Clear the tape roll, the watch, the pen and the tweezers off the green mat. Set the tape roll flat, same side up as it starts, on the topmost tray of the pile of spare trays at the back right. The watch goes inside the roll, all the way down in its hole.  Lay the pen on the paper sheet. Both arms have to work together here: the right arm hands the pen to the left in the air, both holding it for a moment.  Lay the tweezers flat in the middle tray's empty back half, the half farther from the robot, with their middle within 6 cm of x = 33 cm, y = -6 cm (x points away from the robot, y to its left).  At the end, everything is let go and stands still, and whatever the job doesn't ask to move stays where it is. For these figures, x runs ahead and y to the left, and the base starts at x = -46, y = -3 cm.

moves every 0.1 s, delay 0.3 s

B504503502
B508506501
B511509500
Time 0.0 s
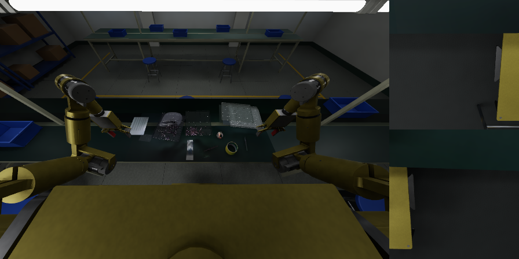C556 R607644334501600499600499503085e619614290 L390644330498600500600502499085e379615287 E500556

B514512500
B515513500
B515513500
B515513500
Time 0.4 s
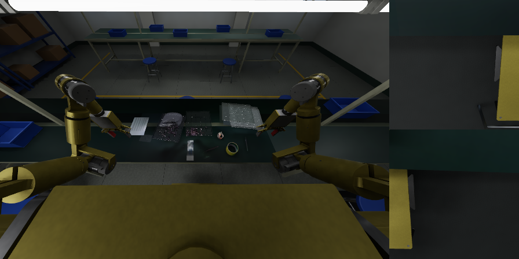C555 R606646337501600499600499503084e618616293 L389645334498600500600502499084e378616290 E500556

B515513500
B515513500
B515513500
B515513500
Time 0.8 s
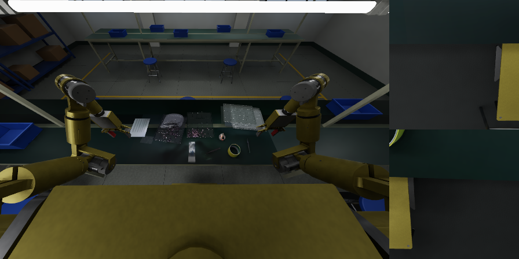C556 R609647340501600499600499504084e622617296 L392646336498600500600502499084e382617293 E500556

B515513500
B515513500
B515513500
B515513500
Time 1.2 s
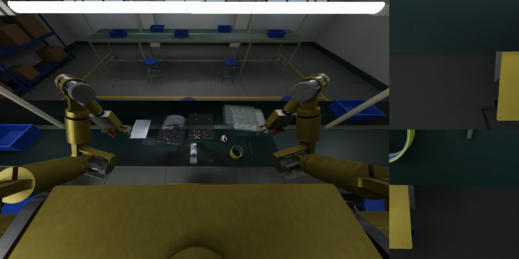C556 R609646342501600499600499504084e622616297 L392645337498600500600502500084e382616293 E500556

B514513500
B514513500
B514513500
B515513500
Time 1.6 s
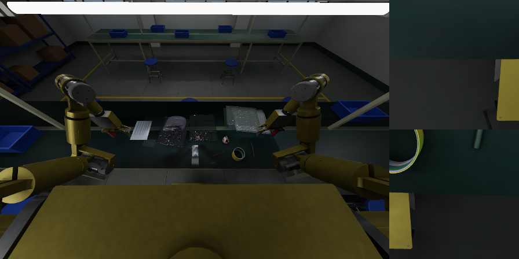C556 R608647335501600499600499503084e620617291 L391646332498600500600502499084e380617288 E500556

B515513500
B515513500
B515513500
B515513500
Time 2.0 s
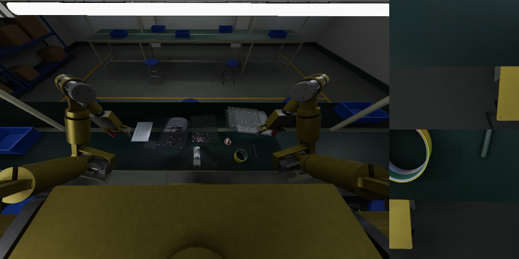C556 R608645338501600499600499503084e620615293 L391645335498600500600502499084e380615291 E500556

B515513500
B515513500
B515513500
B515513500
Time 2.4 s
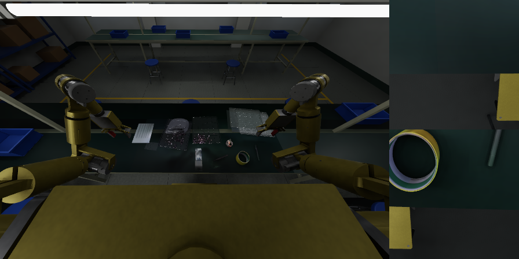C556 R610647338501600499600499503084e622617293 L393647335498600500600502499084e382617291 E500556

B515513500
B515513500
B515513500
B515513500
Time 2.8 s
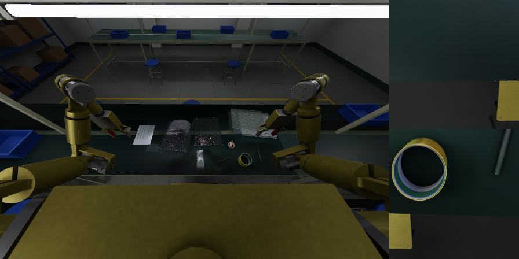C556 R609646339501600499600499503084e620616294 L392646336498600500600502499084e381617292 E500556

B515513500
B515513500
B515513500
B515513500
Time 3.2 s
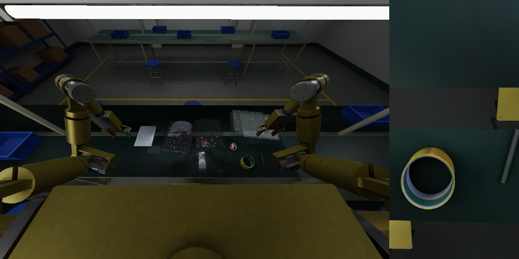C556 R610648338501600499600499503084e622618294 L393648335498600500600502499084e382618291 E500556

B515513500
B515513500
B514513500
B514513500
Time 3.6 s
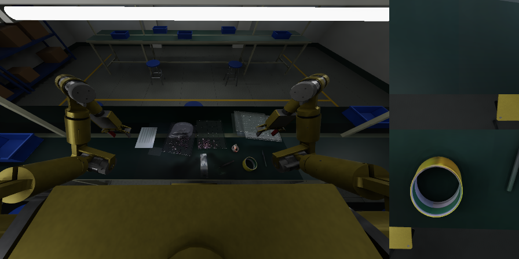C556 R609647338501600499600499503084e621617294 L392647335498600500600502499084e381617291 E500556

B514513500
B515513500
B515513500
B515513500
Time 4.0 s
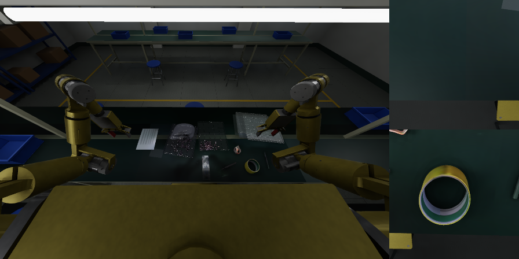C555 R608645339501600499600499504084e620615295 L391645336498600500600502499084e380616292 E500556

B515513500
B515513500
B515513500
B515513500
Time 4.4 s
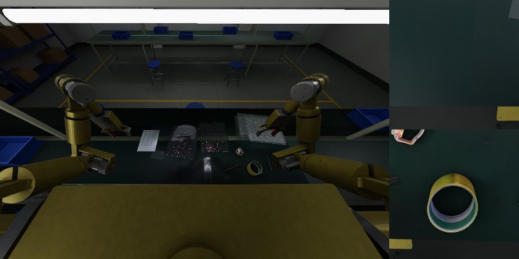C555 R607644338501600499600499502084e618614293 L390644338498600500600502498084e378615294 E500556

B515513500
B515513500
B511510500
B507506500
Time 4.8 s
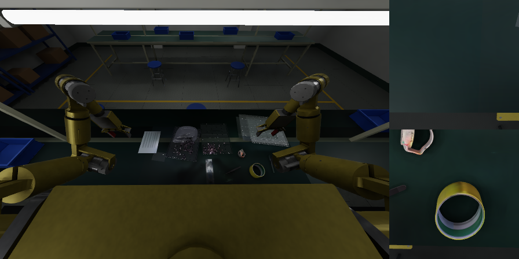C556 R608644337501600499600499503084e619614292 L391644335498600500600502498084e380614291 E500556

B504503500
hold
hold
hold
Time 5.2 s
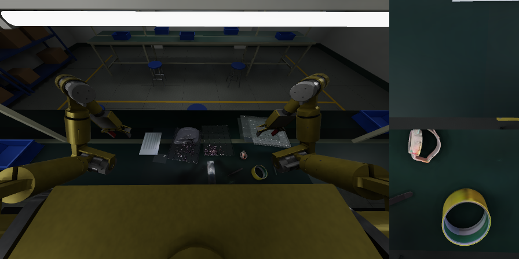C555 R608647337501600499600499503084e620617293 L391646335498600500600502498084e380617292 E500556

hold
R501505496
R503511492
R507524483498501501500
R509533476497501501500e526516469
R512542468497501501495e532519458
R516549463496500500495
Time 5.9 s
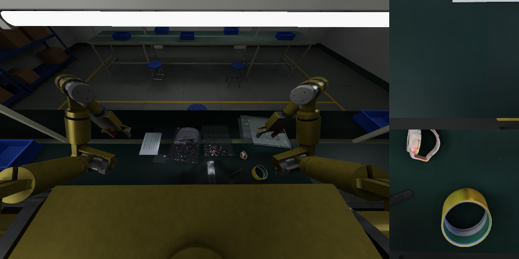C555 R609650335501600499600499503084e622620289 L391646335498600500600502499084e380617292 E500556

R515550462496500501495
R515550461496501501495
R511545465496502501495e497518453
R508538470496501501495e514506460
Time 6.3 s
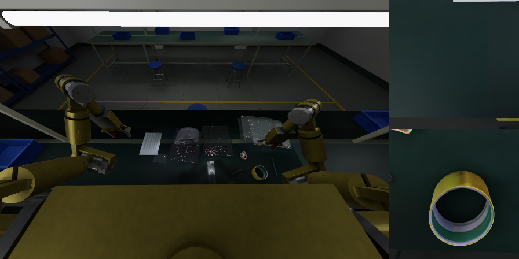C555 R614669322499600495600501502079e630628271 L391646335498600500600502498084e380617292 E500556

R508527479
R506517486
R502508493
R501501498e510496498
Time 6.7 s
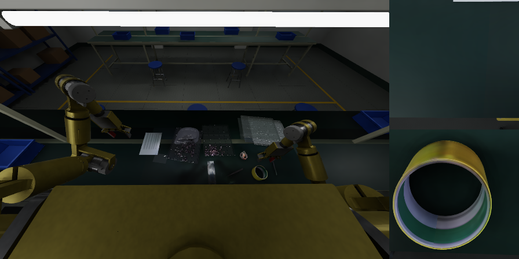C555 R619687309498599490600502501073e630635253 L391646335498600500600502498084e380617292 E500556

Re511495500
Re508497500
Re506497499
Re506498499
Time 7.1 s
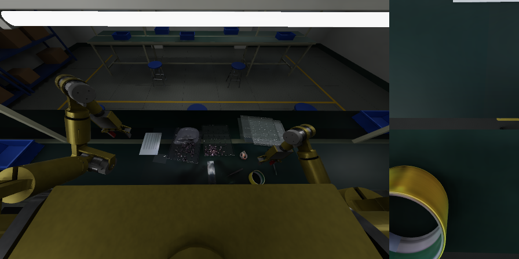C555 R620690306498599490600502500073e632635249 L391646335498600500600502498084e380617292 E500556

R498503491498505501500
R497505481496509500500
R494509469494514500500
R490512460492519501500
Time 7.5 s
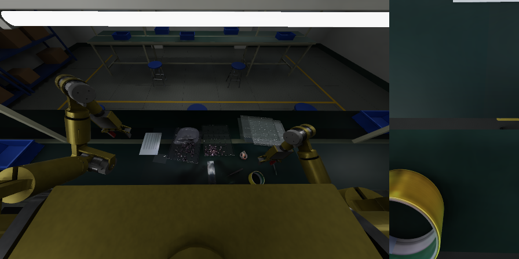C555 R620690306498599489600502499073e630636249 L391646335498600500600502499084e380617292 E500556

R490511465493516501495
R494508474495512501495
R495506481496509501492
R498504487497506501492
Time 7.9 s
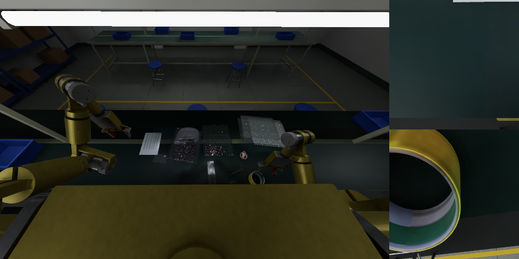C555 R618693293495598481597501477072e615641244 L391646335498600500600502498084e380617292 E500556

R498507489498505501492
R498510490499504500492
R497514492499502500492
R498517494499501500492e518498483
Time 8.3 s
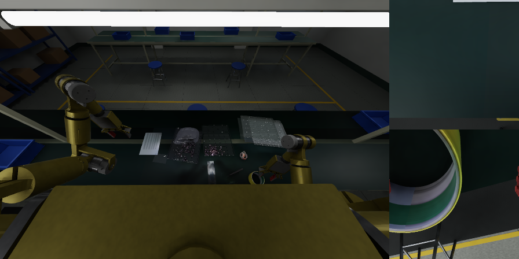C555 R616696285491597476594500466060e609642239 L391646335498600500600502499084e380617292 E500556

R499512495500500500492e523498486
R502506496500499500492
R501502499500500500492
R500500499500500500492
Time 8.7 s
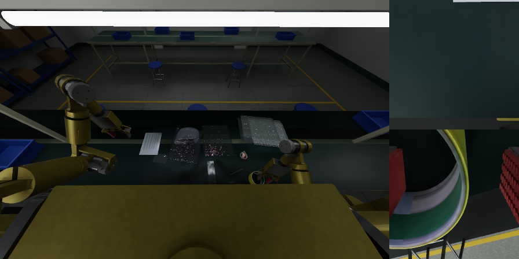C555 R615702282490597476592500462048e611642234 L391646335498600500600502498084e380617292 E500556

R500500500500500500492
R500500500500500500492
R500500500500500500492
R500500500500500500492
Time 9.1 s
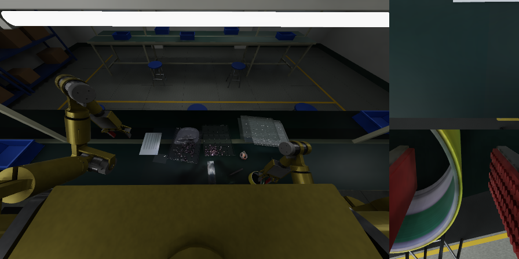C555 R615703281490596476593500463035e613641233 L391646335498600500600502498084e380617292 E500556

R500500500500500500492
R500500500500500500492
R500500500500500500492
R500500500500500500492
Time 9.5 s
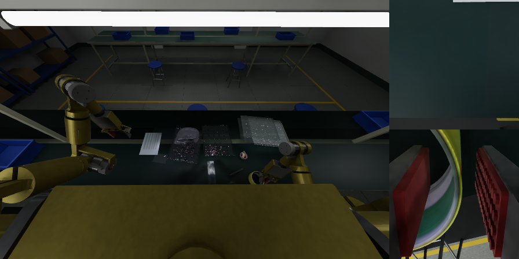C555 R615703281490596476593500463022e613641232 L391646335498600500600502498084e380617292 E500556

R500500500500500500494
R500500500500500500495
R500500500500500500495
R500500500500500500495
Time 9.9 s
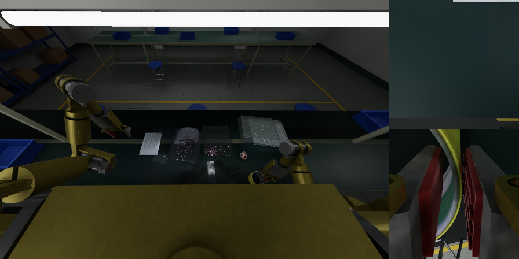C555 R615703281490597476593500463009e613641232 L391646335498600500600502498084e380617292 E500556

hold
hold
R500500500500500500506
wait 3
R501494503
R501489505
R503479513498500500500
R505470521497500501500e515495540
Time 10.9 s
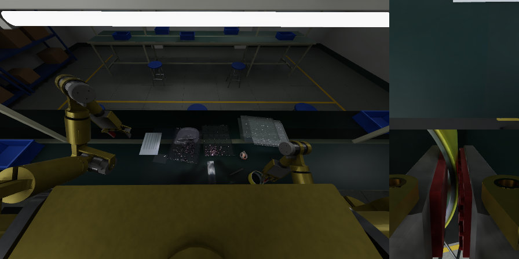C555 R615703281490596475593500463005e613641234 L391646335498600500600502498084e380617292 E500556

R508471536497507502500e515491551
R511475545497514501500
R513483555499526500500
R514491563501536500500
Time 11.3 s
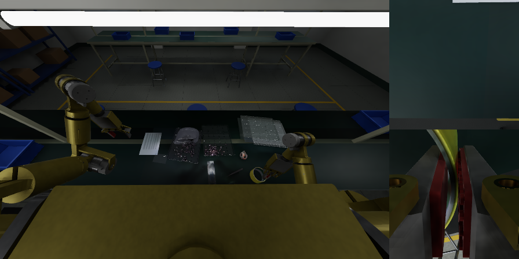C555 R617693287488595472592500461005e616640245 L391646335498600500600502498084e380617292 E500556

R514495564501539500500
R514496564501541499500
R514495565501541498500
R514495565501540499500
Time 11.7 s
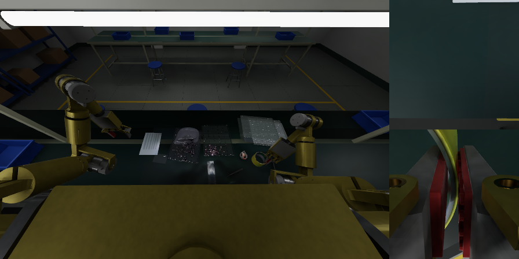C555 R622688311477595478567499425005e617634267 L391646335498600500600502498084e380617292 E500556

R514495564501540499500
R515496565501541498500
R514497564500540499500
R514497563500538499500
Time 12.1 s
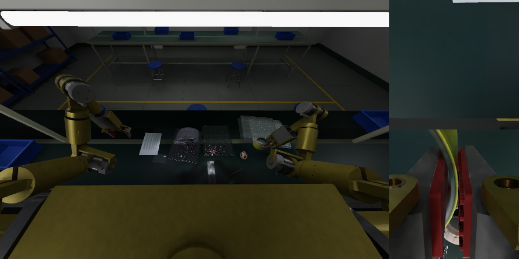C555 R629687339471596496509498400005e615625283 L391646335498600500600502498084e380617292 E500556

R512503554500528499500
R509509544500518499500
R507510527500509500500
R503509514
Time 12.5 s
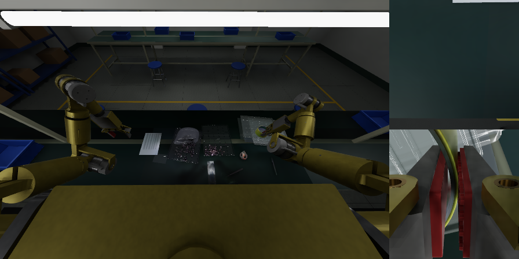C555 R635687367477597512452499412005e614615295 L391646335498600500600502498084e380617292 E500556

R502504506
hold
hold
hold
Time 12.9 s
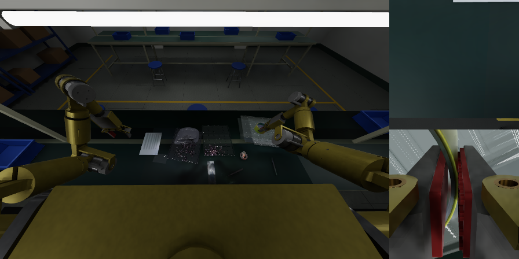C555 R637691377478597514441499419005e617608300 L391646335498600500600502498084e380617292 E500556

R500503500
R500506500
R500509499
R500511500
R500507500
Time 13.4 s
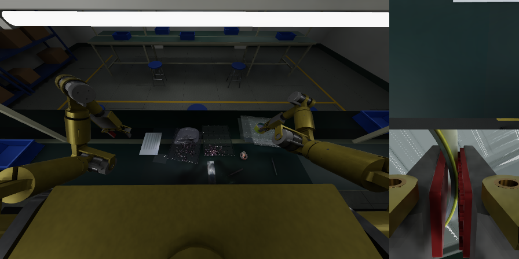C555 R638692377478597515441499419005e617608300 L391646335498600500600502498084e380617292 E500556

R500504499
R500502500500500499522
R500501500500500499522
R500501500500500500517
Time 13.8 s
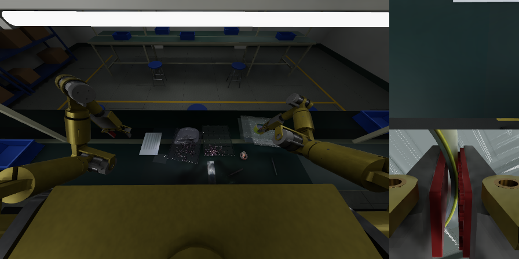C555 R637695378478597515441499419005e618608300 L391646335498600500600502498084e380617292 E500556

hold
hold
hold
hold
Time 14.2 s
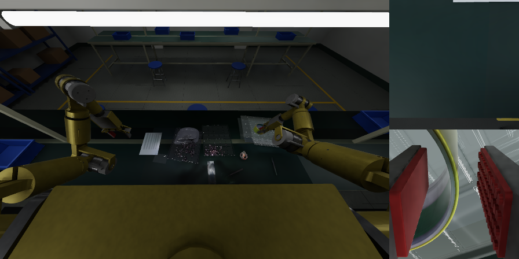C555 R637695378479597515441500419025e617608299 L391646335498600500600502498084e380617292 E500556

R501496499
R502492498
R502482497500498500500
R503473495500497499500
R497476489501488498500
R489482483501479497500
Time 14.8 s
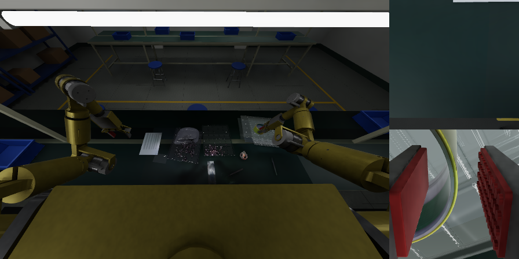C555 R638692377479597514442499419025e617608299 L391646335498600500600502498084e380617292 E500556

R481490477502471495500
R474497475504466494500
R471503472504464494505
R473505473505464495505
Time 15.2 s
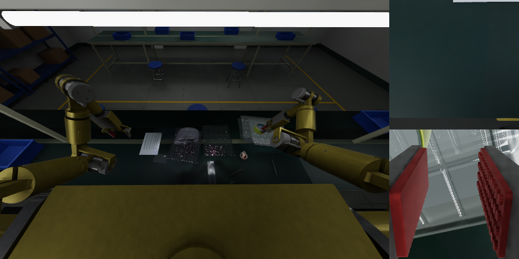C555 R636683371480597511463503407025e615611297 L391646335498600500600502498084e380617292 E500556

R474509472506464496512
R474510473506464497510
R474512473506464498514
R473512472507464499509
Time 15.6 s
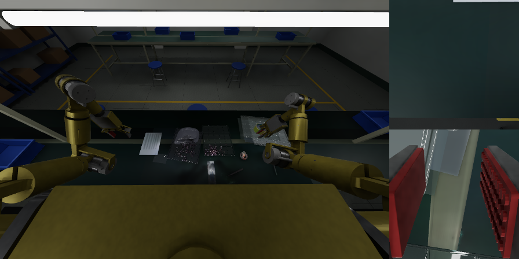C555 R624684359483598508518511402030e610622288 L391646335498600500600502498084e380617292 E500556

R474512472506464500514
R474512472506464500510
R476511474506466501513
R476510474506467502509
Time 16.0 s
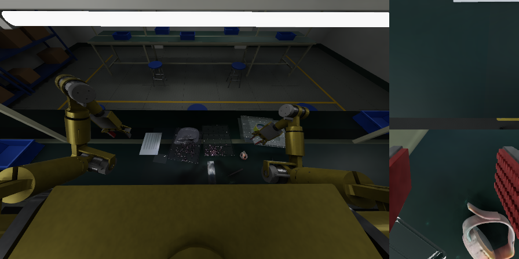C555 R612688348481598508568519429045e610631275 L391646335498600500600502498084e380617292 E500556

R483507481504477502508e526503480
R490505487502485502505e530499487
R497503492500492500500
R500501498
